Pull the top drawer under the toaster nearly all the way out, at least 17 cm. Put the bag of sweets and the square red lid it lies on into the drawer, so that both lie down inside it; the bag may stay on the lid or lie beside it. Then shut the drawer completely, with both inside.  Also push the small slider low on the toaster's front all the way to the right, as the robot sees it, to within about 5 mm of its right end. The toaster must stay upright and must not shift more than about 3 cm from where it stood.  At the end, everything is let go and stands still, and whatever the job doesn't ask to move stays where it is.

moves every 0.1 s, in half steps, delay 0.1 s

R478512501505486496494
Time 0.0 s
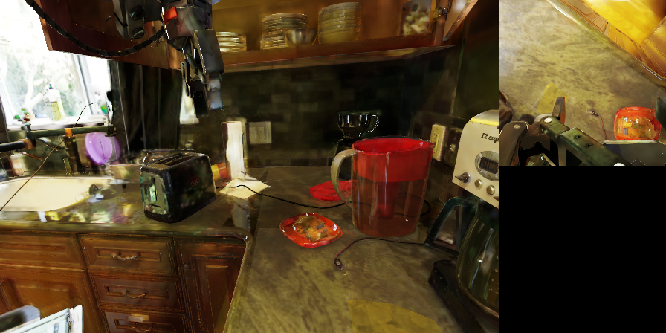C517 R486514352514598486457519588084e379459291

R457526502511470492494
R430536506515458487490
R408542505517450483494
R421532500517462485495
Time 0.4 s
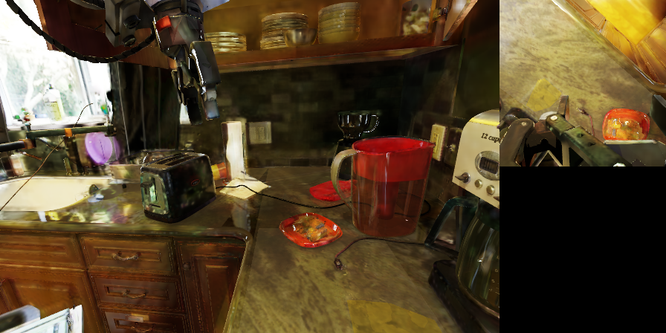C517 R482517354518598489447519583075e375462287

R420532502515464484493
R418534506513462483494
R427532508512466486495
R422534515508464484494
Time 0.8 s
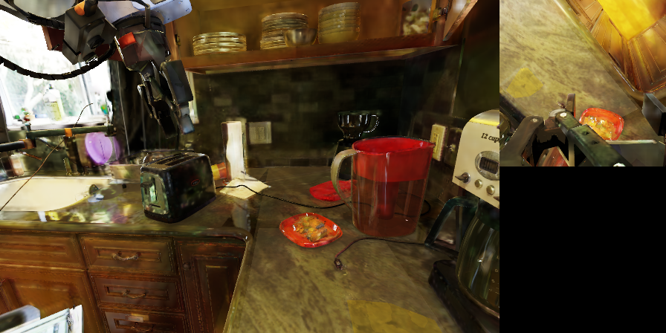C517 R471521354526597497435520573066e366470275

R417534518507462483493
R418534520504464482493
R413536523503464480492
R413536526500466480493
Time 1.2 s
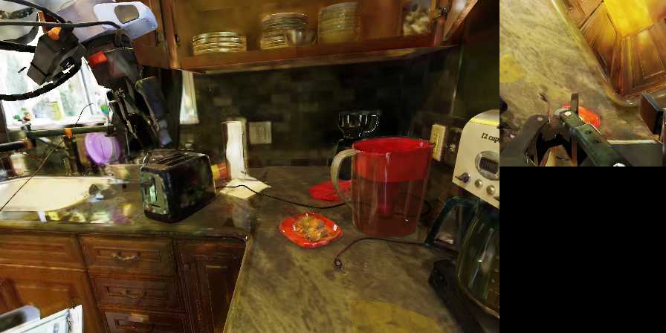C517 R460526357532595503425524561059e361479264

R413536526499466478493
R415538529499466478493
R416540531498466477493
R416542531496468478495
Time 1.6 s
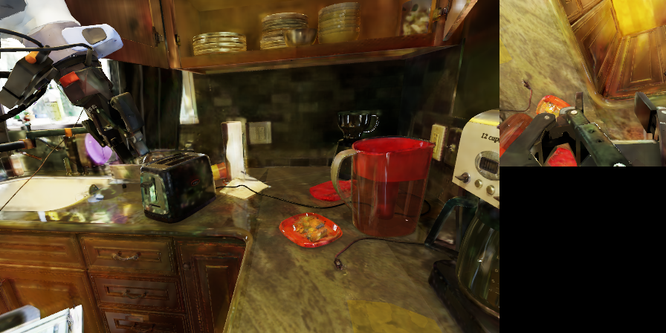C517 R447531361540591505418533548048e360488255

R417544536496470478493
R418546537496472478493
R419548539496472478494
R444536528498480484500
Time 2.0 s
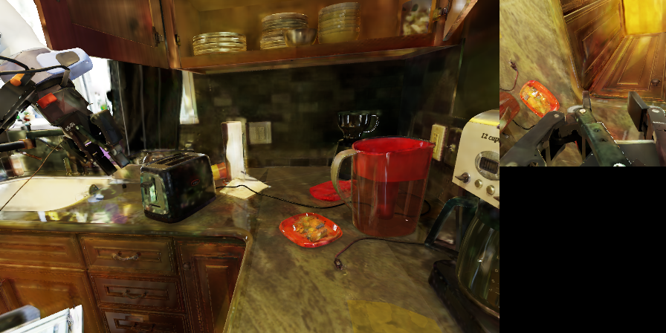C517 R435537366549587508416544532038e362493248

R445538530497482485494
R444542536495480484494
R435550543493478480494
R447542536495484486500
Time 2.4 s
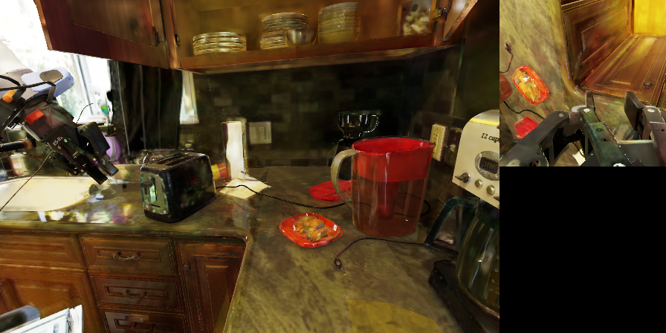C517 R427542370556582510418553521032e364494246

R444548538493484487495
R442554542493482487495
R434562548491478484500
R444552538492484489500
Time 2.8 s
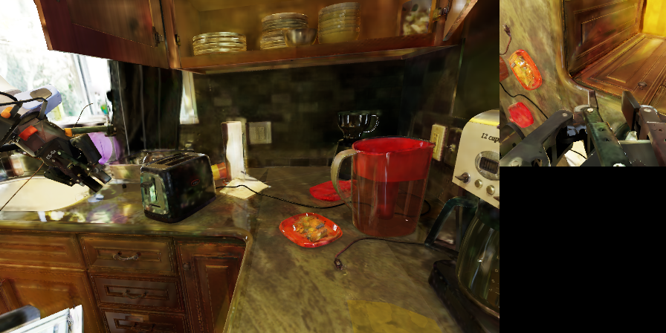C517 R420548375562577513422561511027e365491247

R444554538492484489500
R441556545492482489500
R434564553491480484500
R449550542492486489500
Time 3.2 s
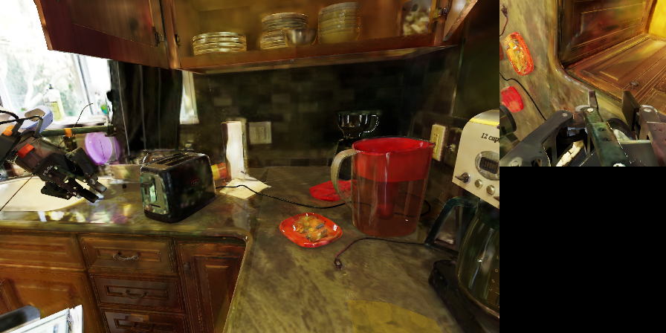C517 R412557380567573516426568501027e365486252

R456552545491486487500
R458554551491484487500
R455564557490482483500
R464550546493486487500
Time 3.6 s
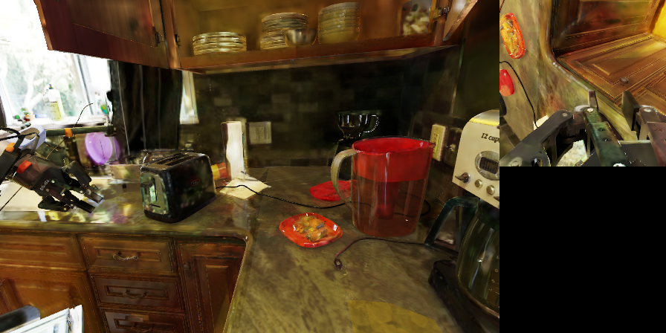C517 R406565385570569518432573491027e362482259

R464556549493486487500
R463560551492484486500
R460570557491482484500
R467556546493486487500
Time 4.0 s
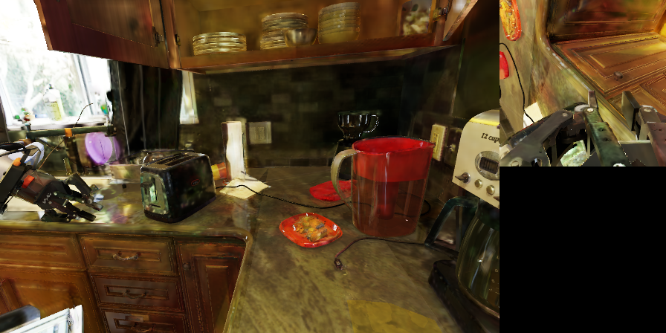C517 R401573391574564522439577482027e357479269

R468558548495486489500
R468562551493484487500
R466572555494482485500
R473556544496486488500
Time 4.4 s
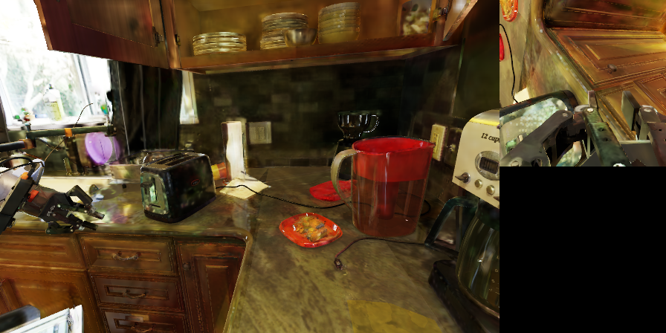C517 R397583397576560525446580474027e350480279

R475558548496486488500
R476562552496484488500
R475572558497480485500
R485554551499484486500
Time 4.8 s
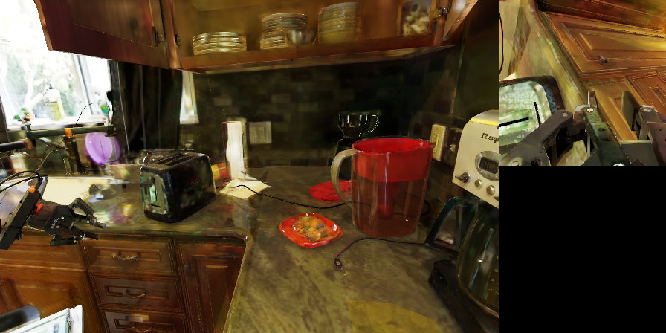C517 R393593401577558528452581466027e344483288

R489556553501484484500
R488562555500482483500
R485576561499478481500
R490560551501482484500
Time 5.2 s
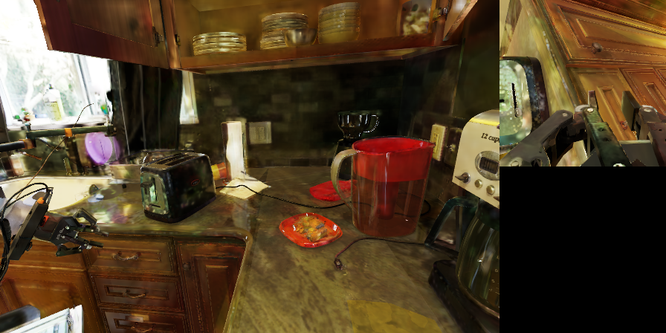C517 R391603406577555532459582460027e338490295

R493564555503482483500
R492570557503480483500
R489584560500478483500
R492570550501482484500
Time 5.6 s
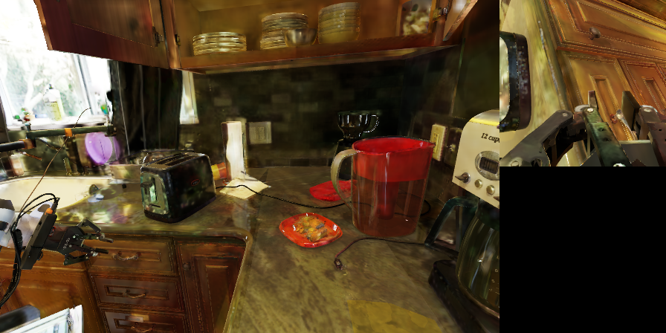C517 R389612412577552537467583455027e332499300

R478568551502486486500
R462566553505486489500
R449566552503488490500
R446560544504490492500
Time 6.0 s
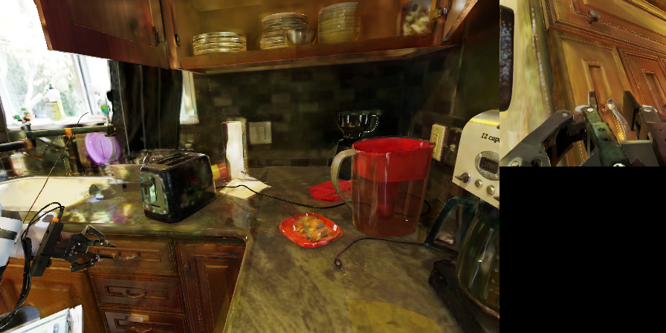C517 R387619417577549541473583452027e328508304

R450552536503494493500
R457544529504496495500
R462536523504500495500
R466532517505500494500
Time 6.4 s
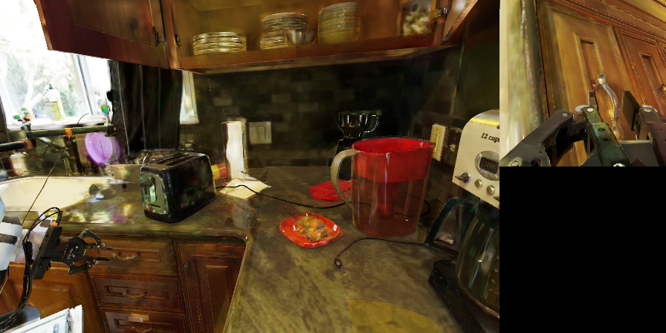C517 R380624422575549544475583450027e326513307

R471530514505502494500
R471530511504500495500
R474530512504500495500
R474530512504502495500
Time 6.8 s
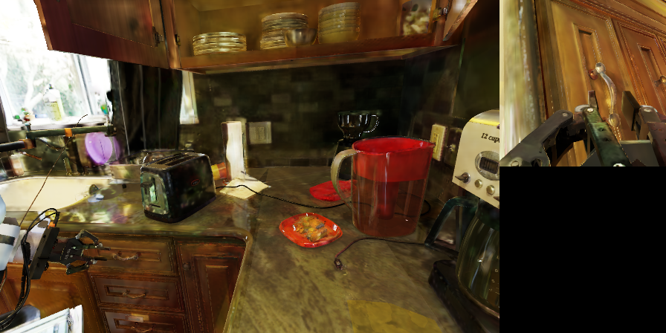C517 R377626423575548545476584451027e326514308

R475530510504502495500
R479528508504502495500
R484528505
R487526502
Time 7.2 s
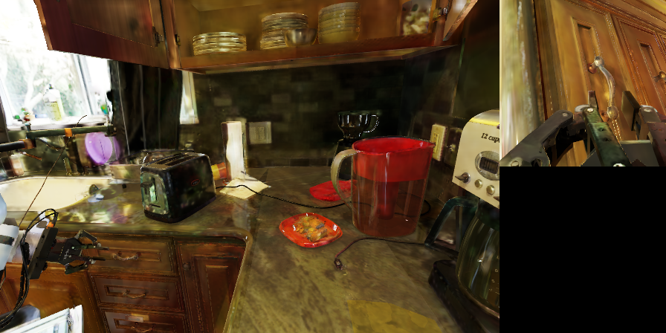C517 R375626425576548544476584451027e326515309

R488526501
R488524501
R490522503
R492516503
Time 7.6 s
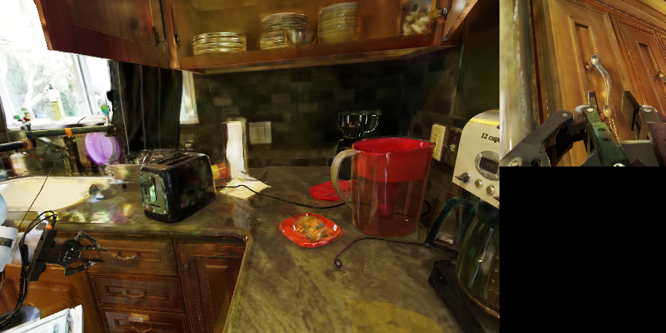C517 R374628424576547544477584451027e326516310

R495508504
R497502502
hold
hold
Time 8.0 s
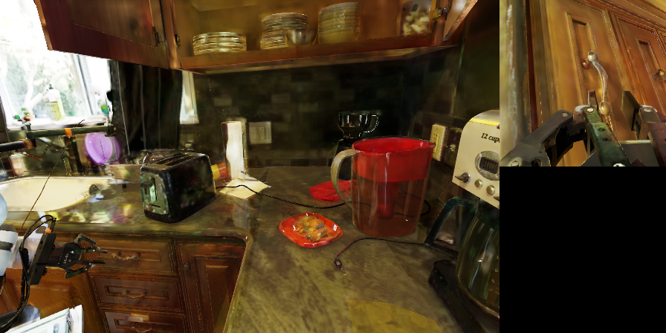C517 R374630425577545545478585452027e325519310

R498498497
R499498496
R499498496
R499498496
R499498496
R499498496
R499498496
R522514506
R545528517
R558538525
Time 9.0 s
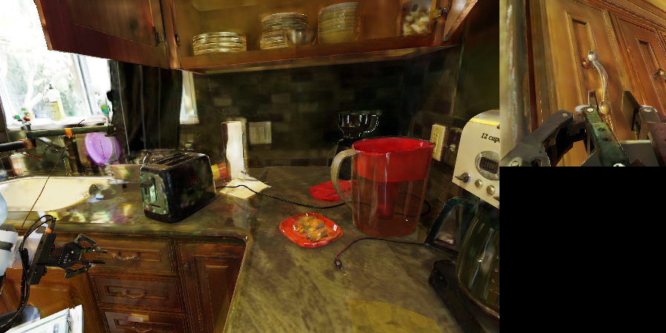C517 R374630425577545544478585452027e325520310

R559542534
R550538535
R539532533503494500500
R522524526503492500500
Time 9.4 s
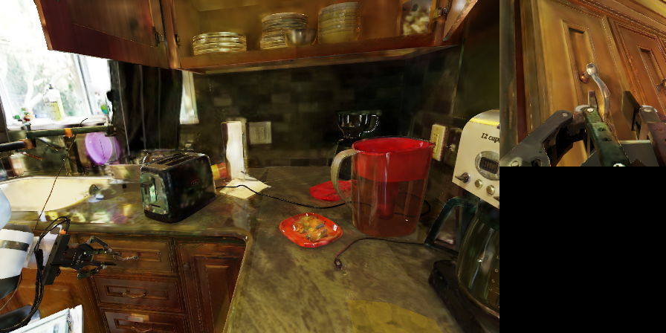C517 R382634427578546542476584452027e325522315

R511518522503492500500
R506514518502492499495
R505512516502494499495
R503510518502494499500
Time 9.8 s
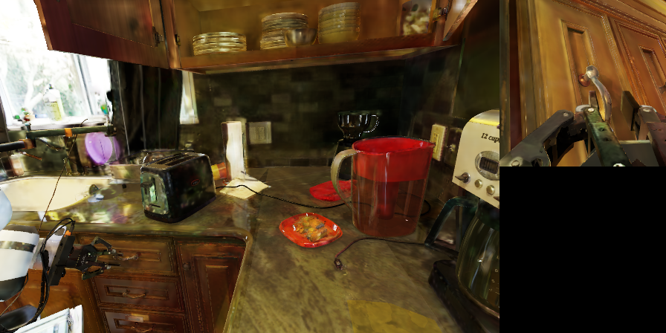C517 R384635428578546543476584452024e325524316

R505510516502494499500
R505506514
R504504509
R502500506
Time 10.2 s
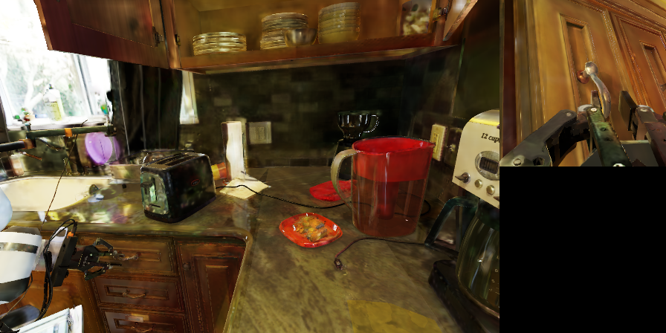C517 R384637430577546545477585452022e325526316

R498496504
R498496501
R497494500
R500494500500500500496
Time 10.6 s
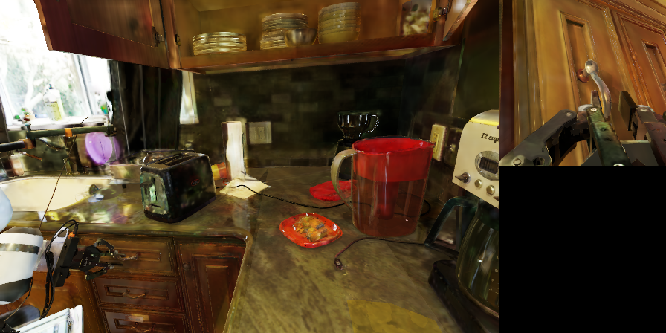C517 R384637430577546545478585452022e324527317

R500494500
R500494500
R499496498
R499496498
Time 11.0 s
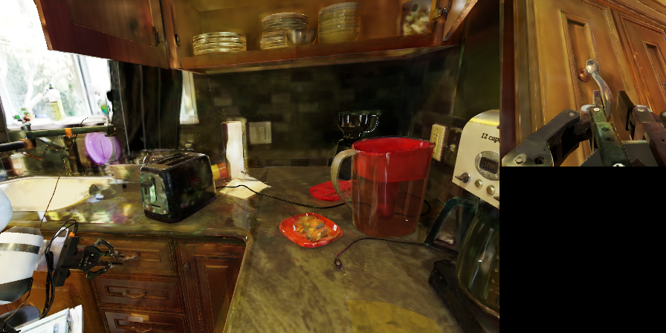C517 R384637431577545545478585452018e325527317

R500496497
R500498497
R499498496
R499498496
R499498496
R499498496500502500482
R499498496500502500482
R502498496500502500485
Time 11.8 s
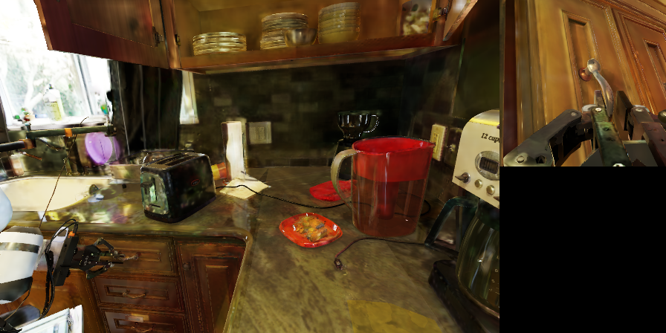C517 R384636431577546545478585452013e325527317

R501500494500502500490
R502500496500502500490
R502500496500502500490
R502500496
R502500496
R502500496
R501500494
R499500486
R498500474
R495500456497502502490
R493500439494504502490
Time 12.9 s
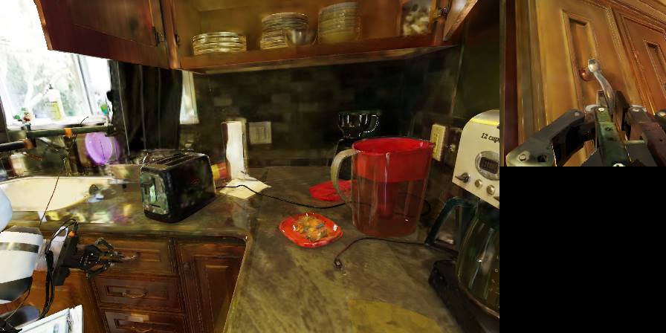C517 R384636430577546545478585452010e325526316

R491500415488506504490
R488498398482508506490
R488498385480510507490
R486498379477510509490
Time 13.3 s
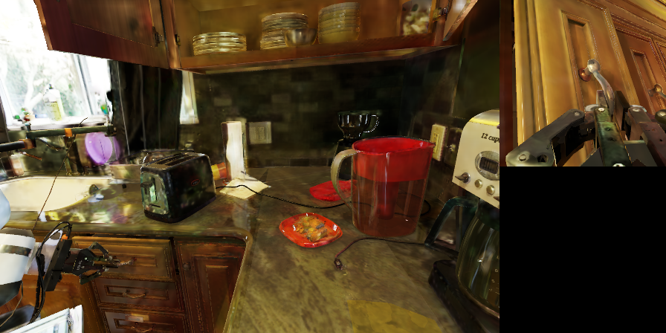C517 R383636423577548543476583450010e325522313

R487496376476510508490
R488496375474510509490
R488496375473510507490
R488496375473510507490
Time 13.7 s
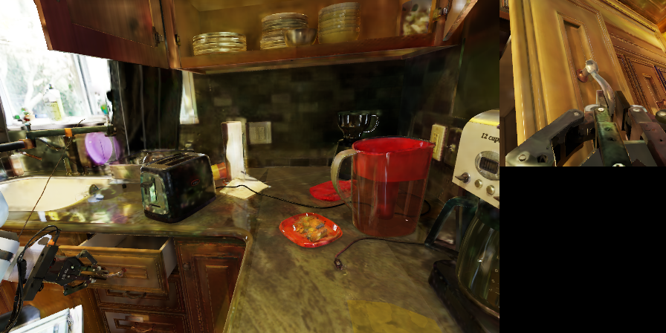C517 R381636409576554536471578444011e327512310

R493496401479508505490
R495494408484506505490
R496494416485504503490
R498494425488502501490
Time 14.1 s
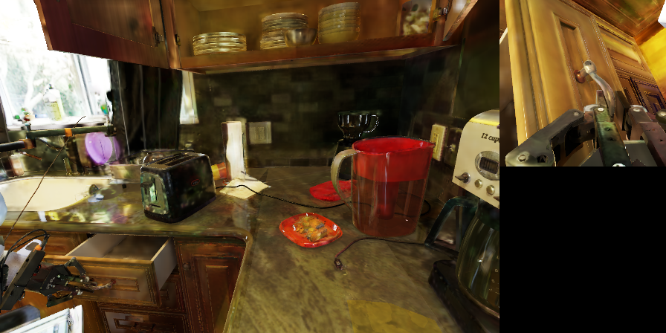C517 R379637397576558529467573440011e330504308

R498494430490502500490
R499494434492502499490
R500494438494502499490
R502494444
